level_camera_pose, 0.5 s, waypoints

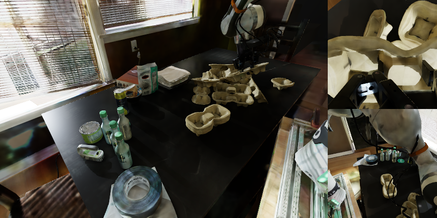R 455 380 857, 27 94 -19, -95 23 -21, 57. Camera 540, -2 58 81, 100 4 0
R614595464527594481405523479057

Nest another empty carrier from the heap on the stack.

R614578461529593479405525479016
